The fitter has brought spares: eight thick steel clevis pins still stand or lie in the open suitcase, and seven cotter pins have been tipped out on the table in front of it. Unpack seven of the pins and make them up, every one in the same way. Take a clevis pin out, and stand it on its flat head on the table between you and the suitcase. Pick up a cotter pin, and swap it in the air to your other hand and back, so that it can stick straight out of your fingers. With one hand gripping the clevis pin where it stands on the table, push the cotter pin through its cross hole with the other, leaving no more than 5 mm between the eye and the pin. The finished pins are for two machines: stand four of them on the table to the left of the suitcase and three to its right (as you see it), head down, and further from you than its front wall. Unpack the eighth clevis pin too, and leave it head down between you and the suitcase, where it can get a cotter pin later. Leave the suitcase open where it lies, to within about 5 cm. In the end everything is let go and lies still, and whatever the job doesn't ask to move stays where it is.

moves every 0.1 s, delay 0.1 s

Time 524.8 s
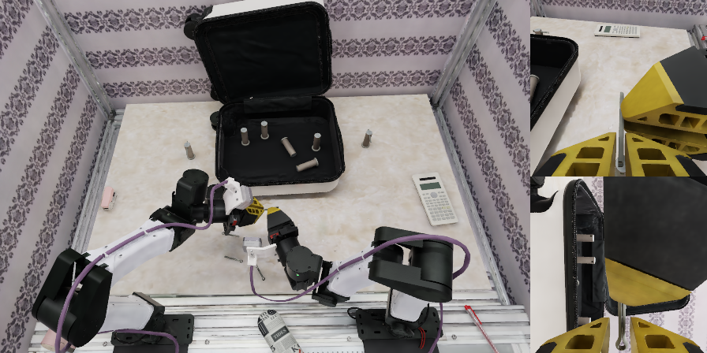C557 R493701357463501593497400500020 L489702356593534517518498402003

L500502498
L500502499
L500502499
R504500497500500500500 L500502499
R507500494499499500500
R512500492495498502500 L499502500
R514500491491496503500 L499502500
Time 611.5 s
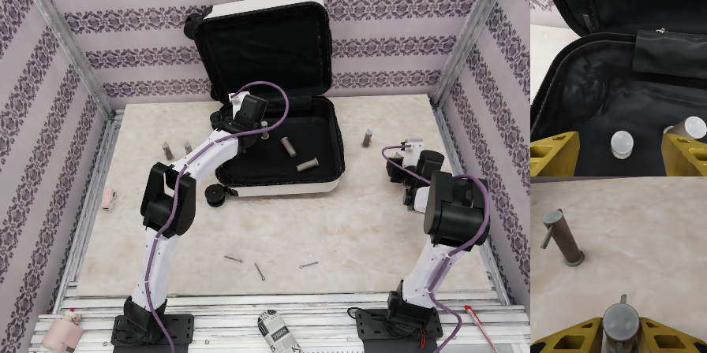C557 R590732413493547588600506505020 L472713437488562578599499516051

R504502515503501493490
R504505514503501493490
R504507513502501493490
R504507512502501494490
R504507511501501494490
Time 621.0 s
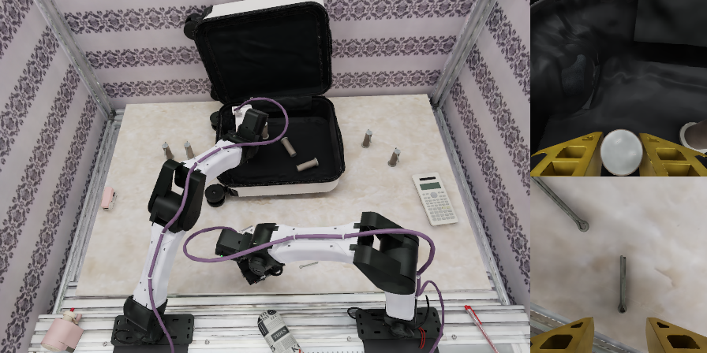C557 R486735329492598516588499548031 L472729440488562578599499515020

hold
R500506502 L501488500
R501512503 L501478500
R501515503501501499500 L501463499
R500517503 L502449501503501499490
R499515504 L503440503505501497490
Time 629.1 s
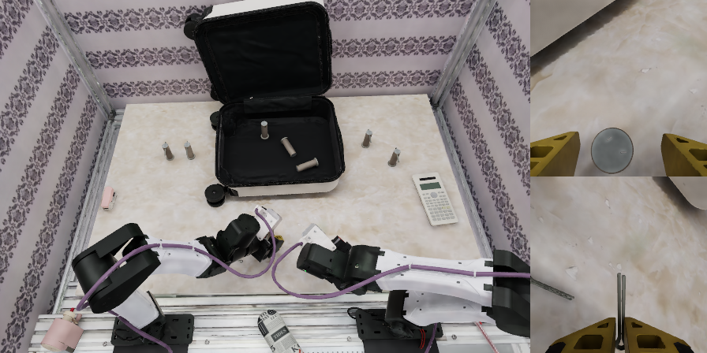C557 R529724339494576565567455559003 L494734356557561555570498429050

R465469521526488493498 L496462503501501499494
R465469520526488493498 L495459503502504498494
R464468520525488493498 L491464501502508498500
R464468518525487492498 L487469501502510497500
R465469517525487492498 L485471500503514496500
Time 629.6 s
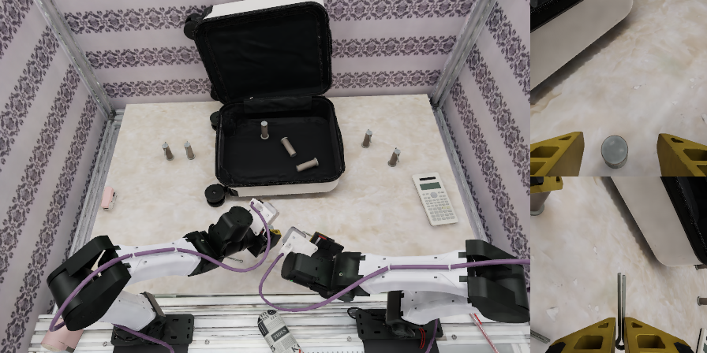C557 R520718345492557582547430554003 L493723356563557553566497425045

R465471516525487491498 L485474497503517495500
R468474515525487490498 L484478493503520494500
R469477513524487489498 L483483489502521495500
R469475512524487490498 L484484486502522494500
R467472512525487491498 L485482485503523494500
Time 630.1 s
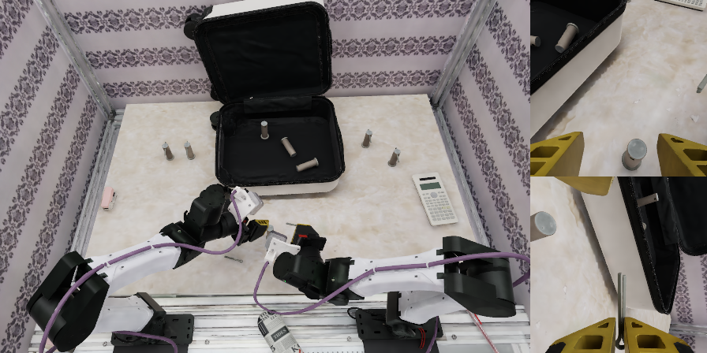C557 R510713351484536592524411539003 L487712359577547543551496414045

R468471512524488493498 L486482484503524493500
R471470512522488494498 L486482483502524493500
R474469510520490497498 L493482484502522493500
R478470509517490499498 L499480486502520493500
R479475506514491501498 L506480490502515495500
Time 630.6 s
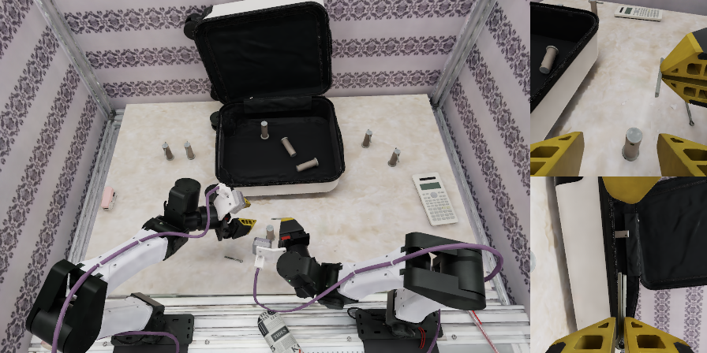C557 R501708354475517595503402518003 L482708356589538526529498404045

R481478505512491501498 L508484495500511496500
R482481504511491501498 L508490498498506498500
R483483503510491501498 L508494499497504499500
R484485503509490502498 L508493501
R484486502509490502498 L508492502
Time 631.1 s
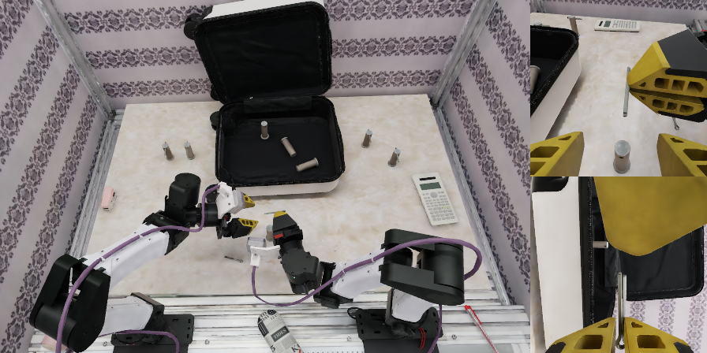C557 R497704356471507595495400506003 L485705355593534516518498402045

R487487501507492503498 L508491503
R489488499505493504498 L508490504
R491489499503494505498 L509490505
R491491499502494505498 L508490506
R492491499502495505498 L506491507
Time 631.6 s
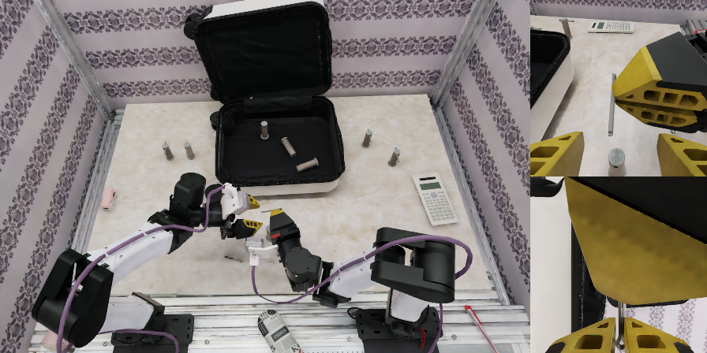C557 R496703357468504595492400501003 L487705354593534513514499401045

R492491499502495506498 L503492508499497500500
R494492499502496505498 L502492508499496501500
R495495499501497504498 L501492508499496501500
R497498500 L501492508499497501500
L500493508498497500500
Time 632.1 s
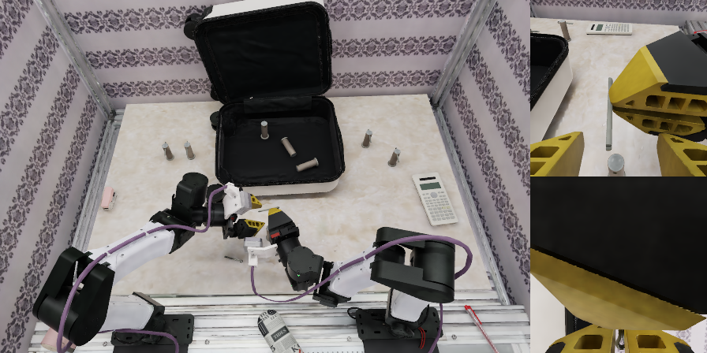C557 R494701357464501593496400499003 L489704354593533513514499401045

L500495506498497501500
L498501502496497501500
L498504500497498502500
L498503499
L499502499
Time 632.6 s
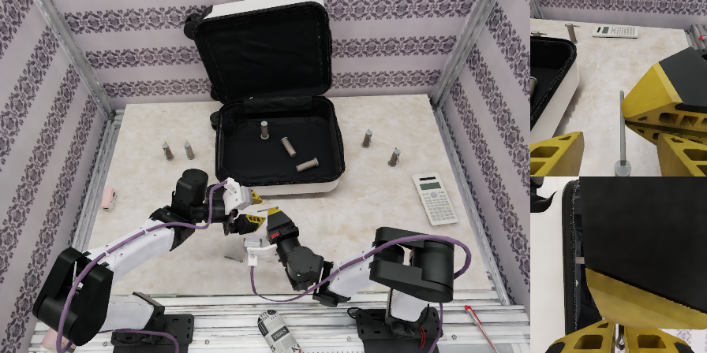C557 R494701357463500593497400499003 L489703356593534515517499401045

hold
hold
L500498500
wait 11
L500498500500500499460
L500498500500500499460
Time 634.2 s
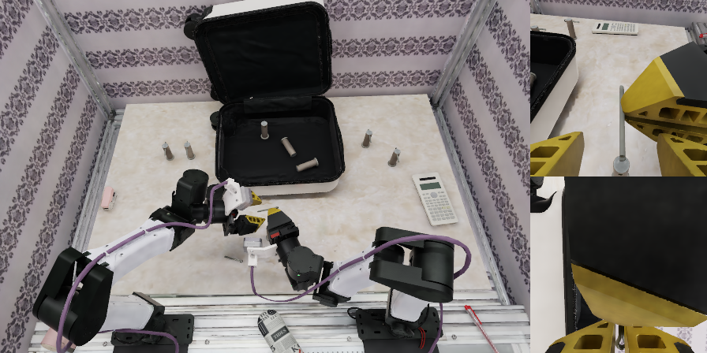C557 R494701357463500593497400499003 L489703356593535515517497402034

L500498499500501499478
L501498500
L501498499
L501498499
hold
R500500500500500500528
R500500500500500500528
R500500500500500500519
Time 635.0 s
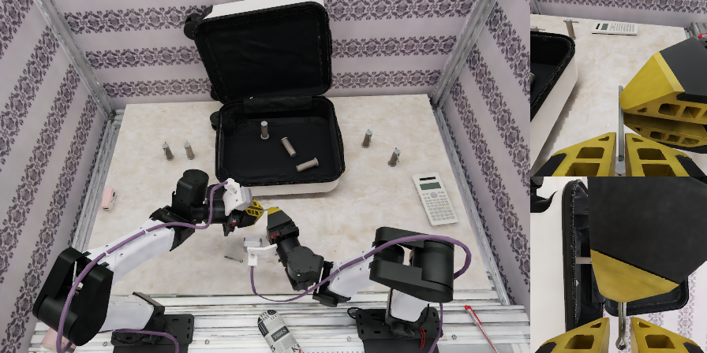C557 R494701357463500593497400499020 L489703355593534515517497401003

hold
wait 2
R504500496
R507500493499499500500
R512501491495497502500
R517500490491496503500
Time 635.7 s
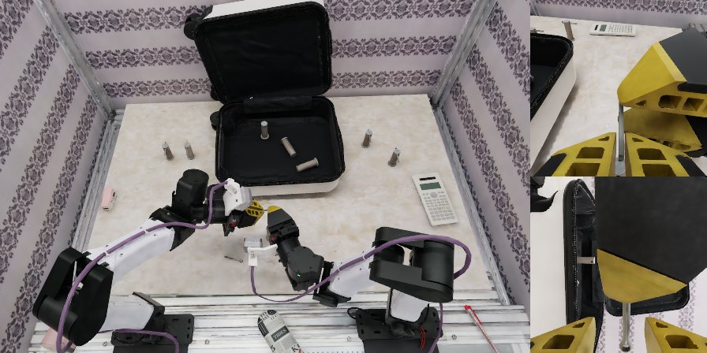C557 R494702356463502593496400500029 L489703355593534514516497401003

R517497491485493506500
R513499492481490507500
R511509493476487506500
R510518493474485504500
R507520492472484503500
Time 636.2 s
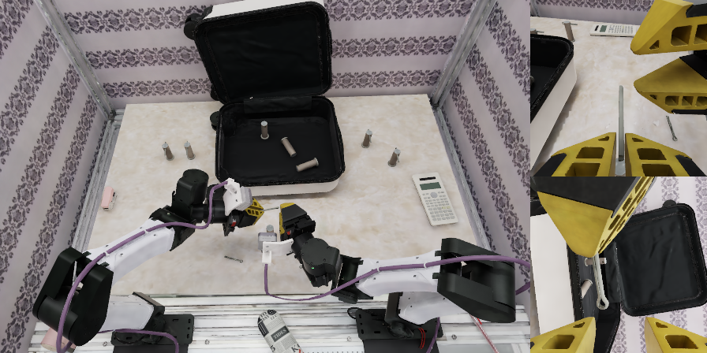C557 R501697355456512589507402517029 L489703355593534514516498401003

R504517489472483504500
R501511489472482506515
R498504489472482509515
R495500490473482510508
R492497489473481511500
